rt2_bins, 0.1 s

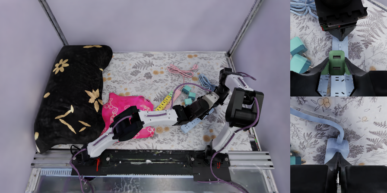R 291 -360 41, 2 -2 -100, -63 -77 0, 0. L 251 -297 95, 55 -70 -45, -79 -62 0, 27. Camera -181 3 952, 51 2 -86, 1 -100 -2

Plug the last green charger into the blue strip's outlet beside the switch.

0 128 128 128 128 128 128 255 128 128 128 128 128 128 255
